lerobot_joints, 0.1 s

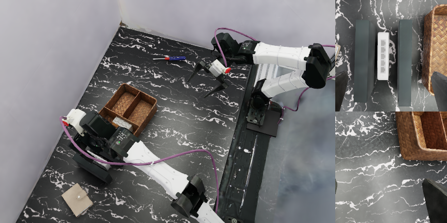R joints -9 58 37 -24 -63 -67, 270 -209 180, 46 83 -33, 86 -31 41, 90. L joints -18 132 143 -53 -6 -5, 561 149 226, 73 -13 -68, -16 -99 1, 90. Camera 193 420 1166, 14 -44 -89, -95 -31 0
{"right_j1.pos": -8.6, "right_j2.pos": 58.2, "right_j3.pos": 37.0, "right_j4.pos": -23.8, "right_j5.pos": -63.5, "right_j6.pos": -66.9, "right_grip.pos": 100, "left_j1.pos": -18.0, "left_j2.pos": 132.2, "left_j3.pos": 142.6, "left_j4.pos": -52.7, "left_j5.pos": -6.3, "left_j6.pos": -4.7, "left_grip.pos": 99}

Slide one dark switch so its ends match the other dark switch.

{"right_j1.pos": -8.6, "right_j2.pos": 58.2, "right_j3.pos": 37.0, "right_j4.pos": -23.8, "right_j5.pos": -63.5, "right_j6.pos": -66.9, "right_grip.pos": 100, "left_j1.pos": -17.2, "left_j2.pos": 134.0, "left_j3.pos": 150.5, "left_j4.pos": -61.6, "left_j5.pos": -4.6, "left_j6.pos": -3.3, "left_grip.pos": 100}
